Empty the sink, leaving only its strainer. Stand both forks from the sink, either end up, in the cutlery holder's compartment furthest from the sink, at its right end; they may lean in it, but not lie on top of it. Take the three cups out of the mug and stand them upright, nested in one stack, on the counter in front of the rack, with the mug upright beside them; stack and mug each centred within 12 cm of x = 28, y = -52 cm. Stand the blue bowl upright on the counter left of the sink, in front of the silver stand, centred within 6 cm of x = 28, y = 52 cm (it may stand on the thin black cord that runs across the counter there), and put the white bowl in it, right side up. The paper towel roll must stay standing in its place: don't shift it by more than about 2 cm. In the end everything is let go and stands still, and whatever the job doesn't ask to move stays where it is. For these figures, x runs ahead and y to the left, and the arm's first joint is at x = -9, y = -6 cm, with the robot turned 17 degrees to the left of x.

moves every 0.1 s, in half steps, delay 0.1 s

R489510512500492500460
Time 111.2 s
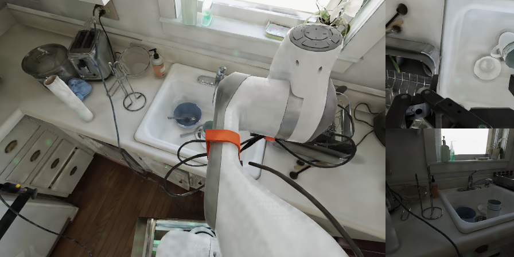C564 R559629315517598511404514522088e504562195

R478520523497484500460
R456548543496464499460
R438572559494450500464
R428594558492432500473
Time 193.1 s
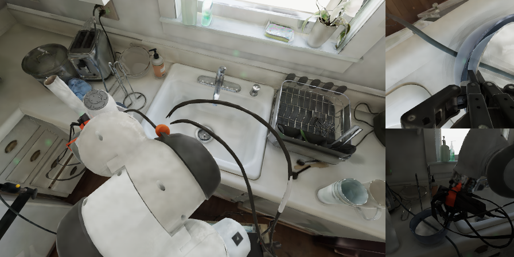C564 R409690346477594525437466570004e484568253

R496494507504504501496
R496494507504504501496
R497494506504504501496
R497494506504504501496
R497494506
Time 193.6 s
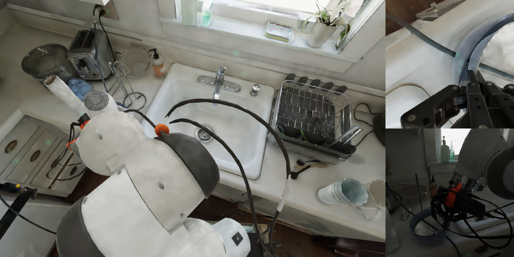C564 R409690346477594525438466570004e484568254

R497494506
R499492504
R500492503
R500492503
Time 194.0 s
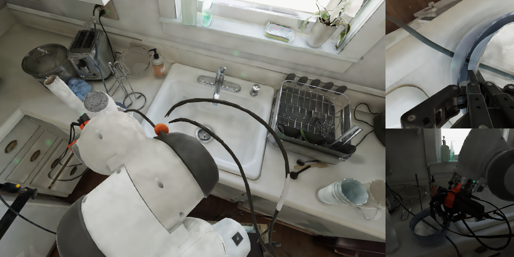C564 R409690347477594527439465571004e484568254

R500494500
R500494500
R501494499
R501496499
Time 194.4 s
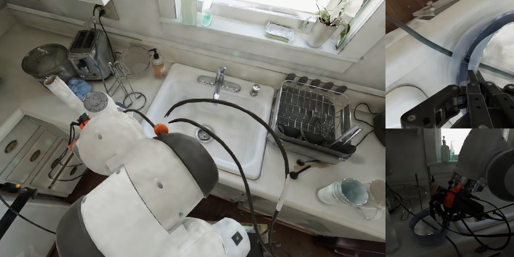C564 R409690347477593527439464571004e484568254

R501496499
R501496499
R501496499
R501496499
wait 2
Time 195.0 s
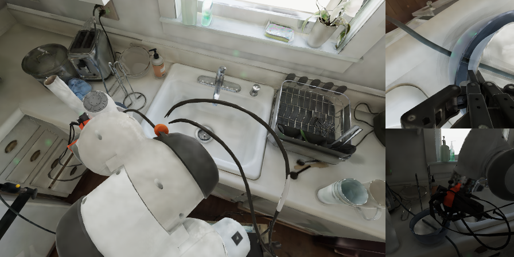C564 R409689347477593528439464571004e484568254

hold
R503502497
R503502497
R503502497
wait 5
R501498499500500500514
R501498499500500500514
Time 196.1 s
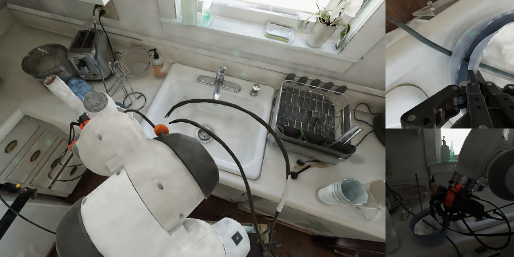C564 R409690347477593528439464571004e484568253

R501498499500500500514
R501502499499500499505
R506488494
R508472488
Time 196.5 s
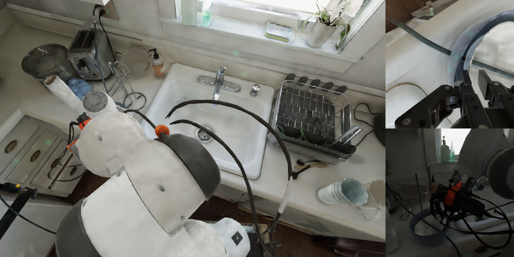C564 R409689347477593528439464571018e485567253

R518434481499500499540
R525402474500500500540
R532380478500500500540
R538372484500500500540
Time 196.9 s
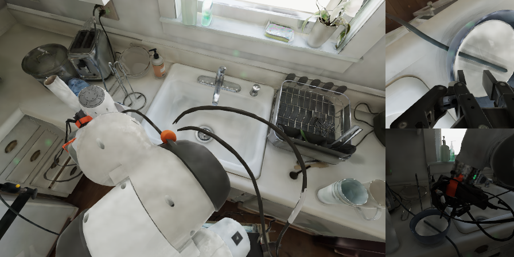C564 R410680346477593528439464571034e488565248

R534396491500500500540
R528424497500498500540
R518464501499498499533
R510492501499498499524
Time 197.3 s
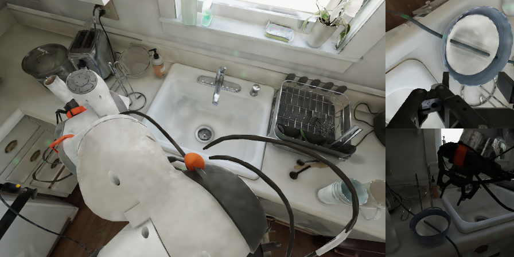C564 R414663344477593528440463571069e495561239

R504506504499496499515
R502510504499496499506
R500510506
R502508507
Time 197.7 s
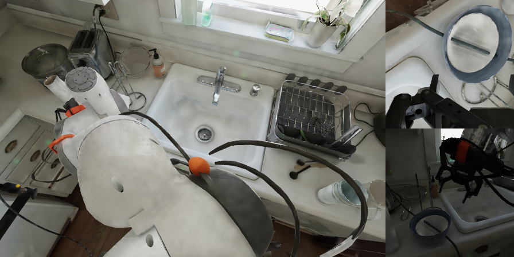C564 R415662344477593528440464571089e496560238

R499506507
R497506506
R494506503
R492504503
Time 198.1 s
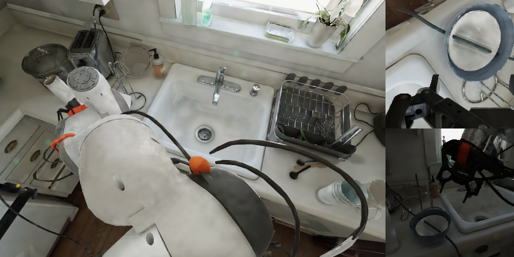C564 R416663344478593528439464571089e496560238

R492500503
R493498504
R494496506
R496496504
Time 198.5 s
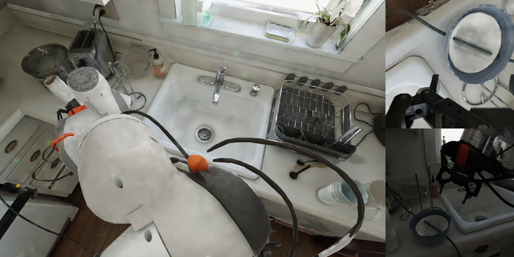C564 R416663344477594527439465571089e496560239

hold
hold
hold
hold
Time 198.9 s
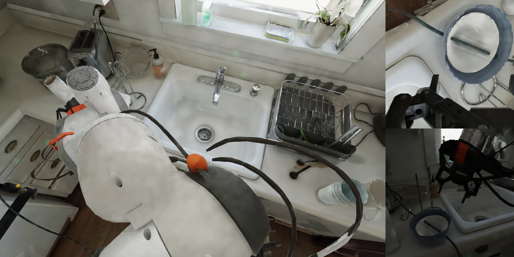C564 R415663345477593527439464571089e496560239

hold
hold
hold
hold
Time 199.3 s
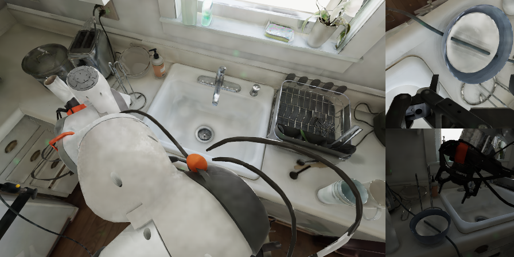C564 R415663345477593527439464571089e496560239

hold
hold
hold
hold
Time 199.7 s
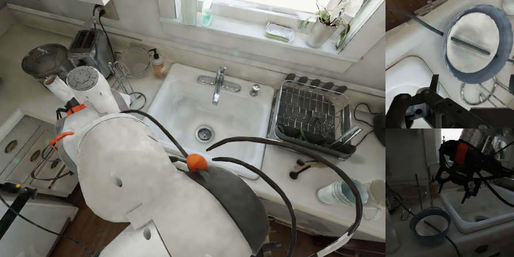C564 R415663345477593527439464571089e496560239

hold
hold
hold
hold
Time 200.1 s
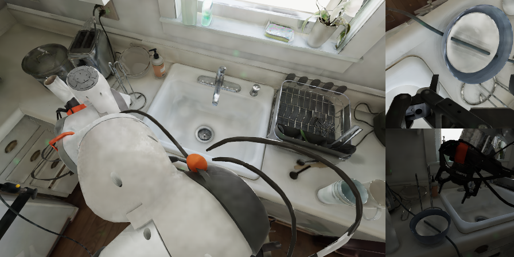C564 R415663345477593527439464571089e496560239

done
